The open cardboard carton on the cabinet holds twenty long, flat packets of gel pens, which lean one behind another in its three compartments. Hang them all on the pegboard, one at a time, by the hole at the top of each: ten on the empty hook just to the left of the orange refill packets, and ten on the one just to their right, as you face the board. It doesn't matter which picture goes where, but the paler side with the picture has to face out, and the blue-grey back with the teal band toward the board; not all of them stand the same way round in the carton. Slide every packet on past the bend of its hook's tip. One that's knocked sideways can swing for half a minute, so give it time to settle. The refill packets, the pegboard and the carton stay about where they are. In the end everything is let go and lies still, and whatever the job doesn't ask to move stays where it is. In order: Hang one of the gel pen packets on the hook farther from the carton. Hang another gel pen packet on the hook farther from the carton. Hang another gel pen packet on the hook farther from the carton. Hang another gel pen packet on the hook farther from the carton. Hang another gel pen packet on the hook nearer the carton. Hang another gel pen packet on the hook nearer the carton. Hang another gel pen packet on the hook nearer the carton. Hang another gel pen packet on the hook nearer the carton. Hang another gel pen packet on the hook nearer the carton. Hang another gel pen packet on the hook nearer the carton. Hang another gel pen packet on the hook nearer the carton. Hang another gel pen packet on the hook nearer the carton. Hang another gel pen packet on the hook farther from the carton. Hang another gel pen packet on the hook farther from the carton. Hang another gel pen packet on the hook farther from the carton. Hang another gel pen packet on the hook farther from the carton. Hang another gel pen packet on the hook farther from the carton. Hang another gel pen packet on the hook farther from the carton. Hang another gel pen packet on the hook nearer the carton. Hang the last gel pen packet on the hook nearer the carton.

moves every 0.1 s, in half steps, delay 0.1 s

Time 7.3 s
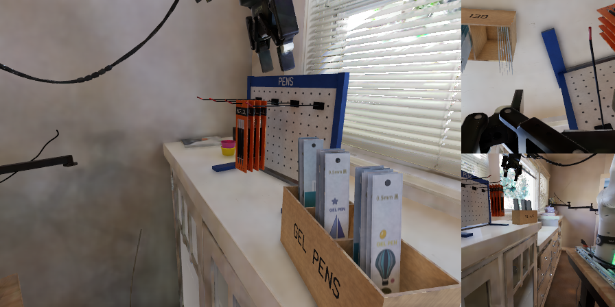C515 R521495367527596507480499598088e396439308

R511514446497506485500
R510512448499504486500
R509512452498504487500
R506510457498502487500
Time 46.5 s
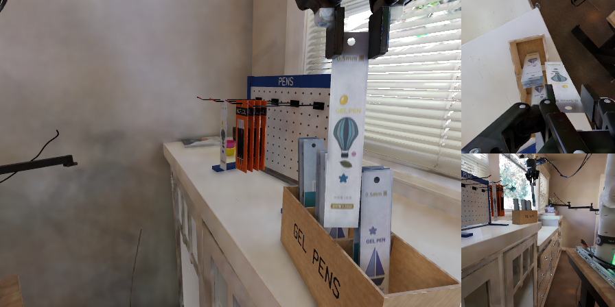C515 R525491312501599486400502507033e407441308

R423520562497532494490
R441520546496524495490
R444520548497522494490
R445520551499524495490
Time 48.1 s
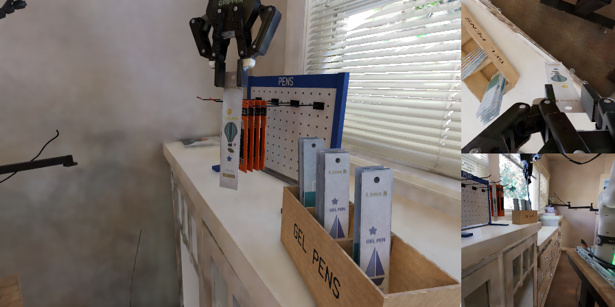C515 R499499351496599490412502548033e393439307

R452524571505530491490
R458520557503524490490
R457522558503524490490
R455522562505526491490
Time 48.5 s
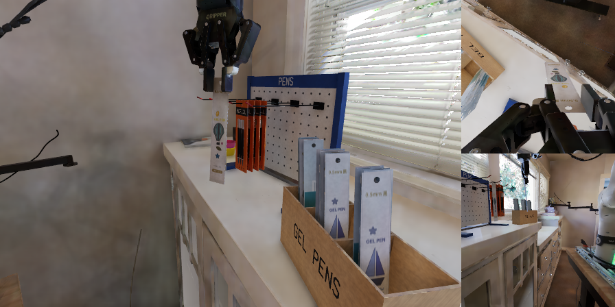C515 R493501361496600492418502557033e392439308

R450524570505528491490
R460522553505524491490
R461522556503524490490
R459524559505526491490
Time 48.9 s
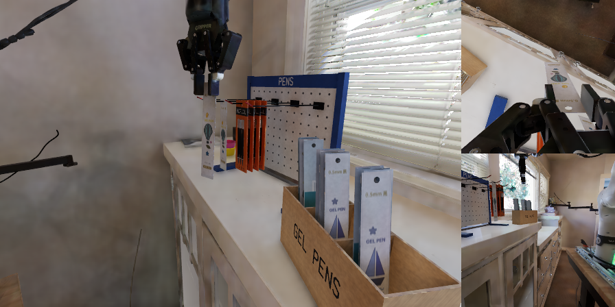C515 R488503372496600494424501565033e391439309

R453526570505530491490
R460522553504524493490
R462524557504524493490
R464524562504526493490
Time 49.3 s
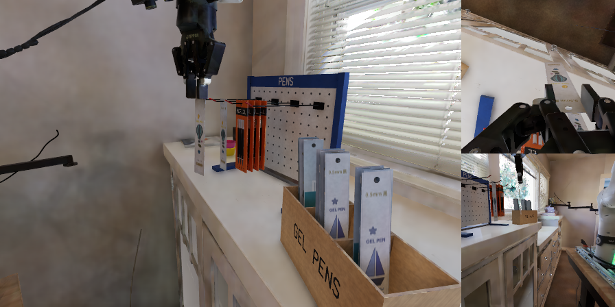C515 R482505382497600496432501573033e390439310

R462526573504530493490
R475528578504530493490
R490528573504526493490
R505524563503524495490
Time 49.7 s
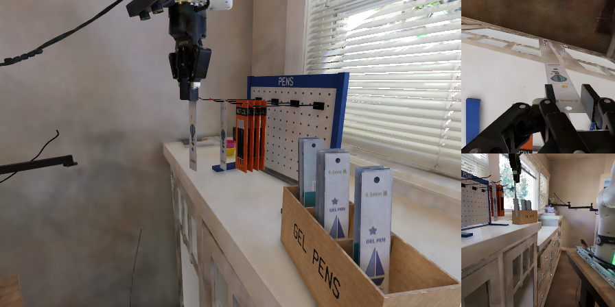C515 R477507393498600498441500580033e391439311

R511518548503518495490
R520512537502514497490
R525508528502510497490
R528506523500510496490
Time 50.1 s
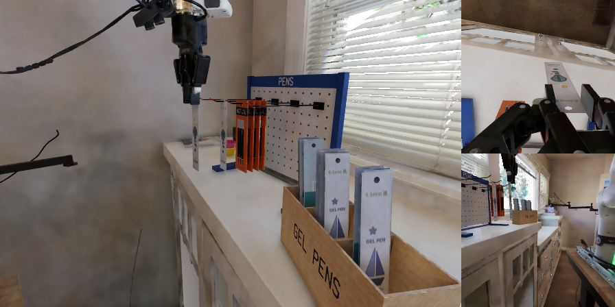C515 R478509398498600499445499584033e394439314

R527504521500508496490
R527504518500508496490
R526504515500506496490
R527504513499506495490
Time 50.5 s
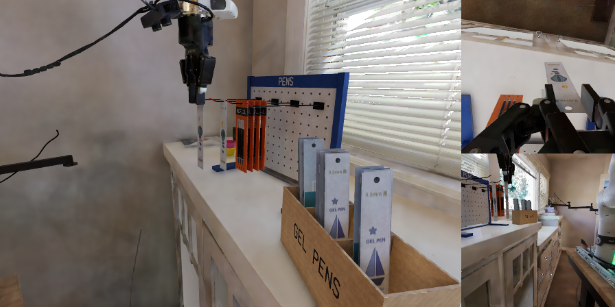C515 R480508401497600500446498584033e397439316

R526504511499506495490
R522504506499506495490
R517506503499506495490
R513504498497506494490
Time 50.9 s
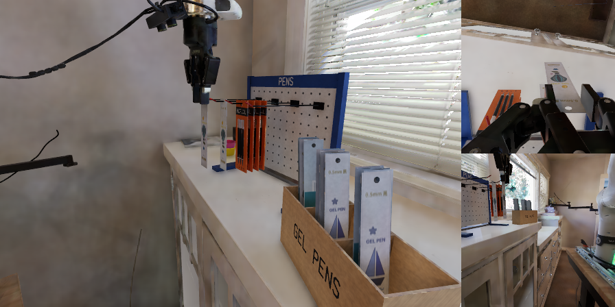C515 R482509403497600501447498585033e399440317

R511504497497506494490
R510504494497506494490
R510504494497506494490
R510504494497504494490
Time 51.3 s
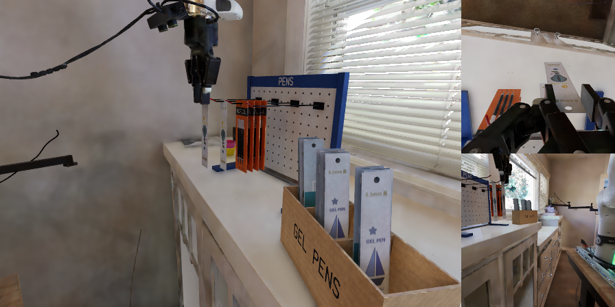C515 R483509403497600501448498585033e399440317

R509504496499502495490
R505504496
R502504497
R500506496
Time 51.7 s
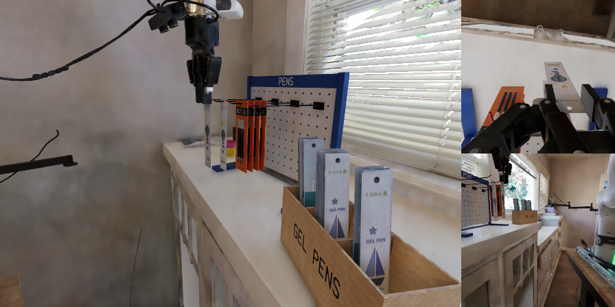C515 R484509403499600500449500586033e399440317

R498504496
R498502496
R497500498
hold
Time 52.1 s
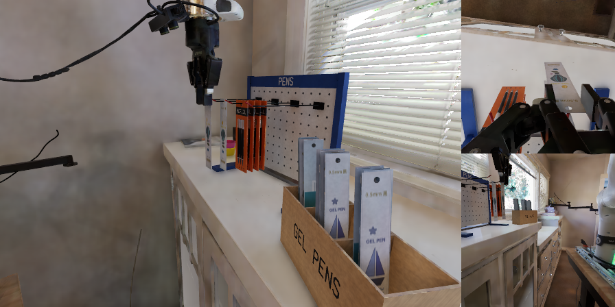C515 R484509402500600500449500586033e399440317

R497498498
R497498498
R498498496
R498498496
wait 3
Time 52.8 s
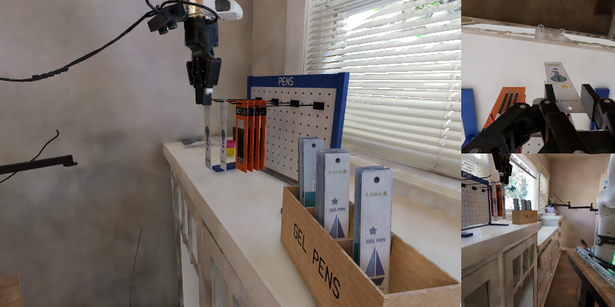C515 R484509402500600500449500586033e399440317

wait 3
R506500506
R511500509
R516498512
R517500510
R516500512
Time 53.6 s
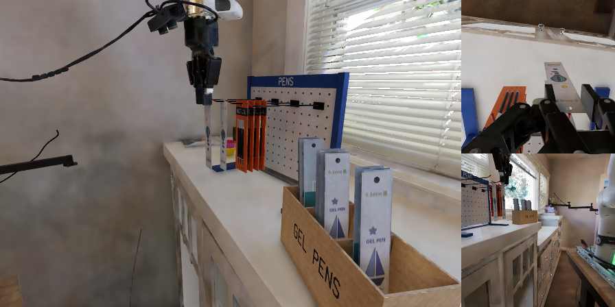C515 R484509402500600500449500586033e399440317

R515500511
R514500512
R512498511
R512498511
R510498510
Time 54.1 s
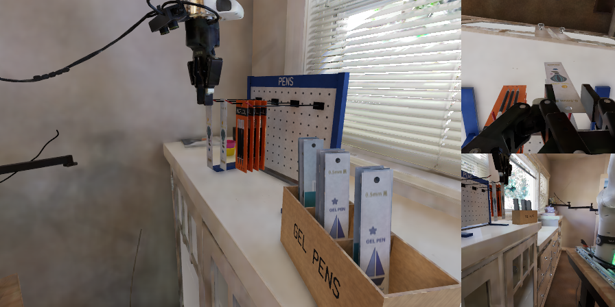C515 R485509403500600501449500586033e399440318

R508500507
R503500502
hold
R497496498
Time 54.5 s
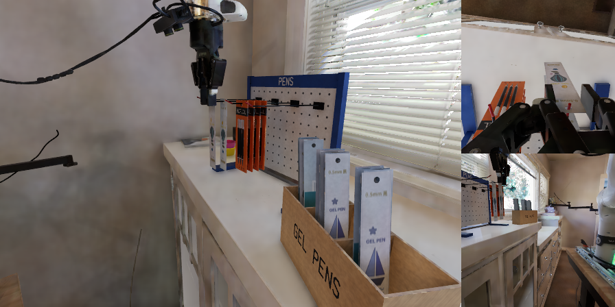C515 R487510404500600501449499586033e401440319

R495494497
R495494497
R495496497
R497496498
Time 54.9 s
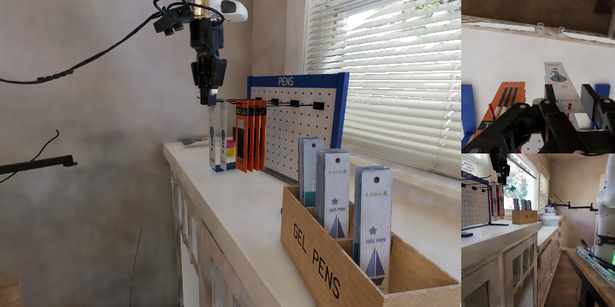C515 R486510403499600500449500586033e401440319

R498496499
R498496499
R498496499
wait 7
R505502503
R510506506
R517510510
R523514516
R528514519
R534514522
R539514525
R541514526
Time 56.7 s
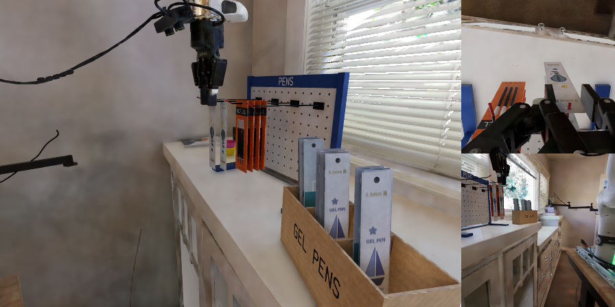C515 R487510404499600499449500586033e402440319

R542512527
R542510527
R540508523
R535506520
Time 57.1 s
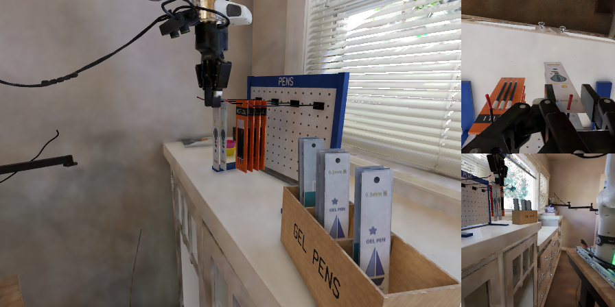C515 R489511405499600499448500586033e404441321

R533508519
R533508519
R531510518
R531510518
R531510518
R531510518
R531510518
R531510518502500497517
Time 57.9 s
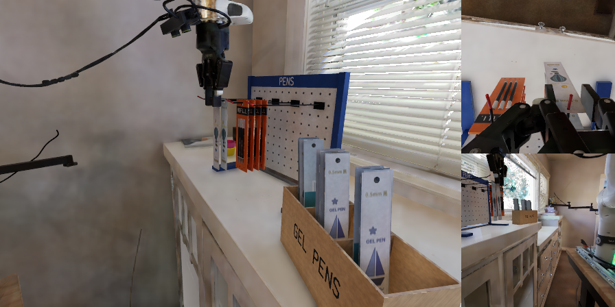C515 R489510405499600499448500586033e405441321

R531510518502500497517
R531510518502500497517
R525514517501502498509
R516522512
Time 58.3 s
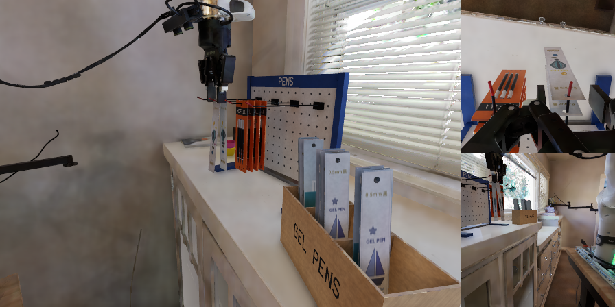C515 R492509407501600500448500586050e406441322

R508522507
R501514503
R496504500
R494496499
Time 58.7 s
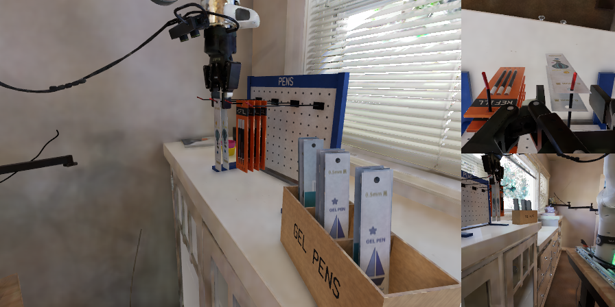C515 R494512408500600499448500586050e409442323

R495494497
R495494497
R494476494
R494458494
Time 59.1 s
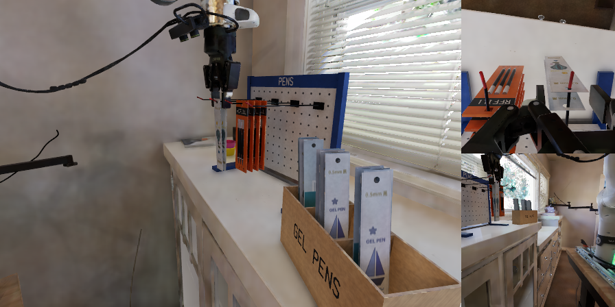C515 R494512409500600500449500586050e408442323

R495432493
R492416491
R497434461496488502521
R501460434495478504521
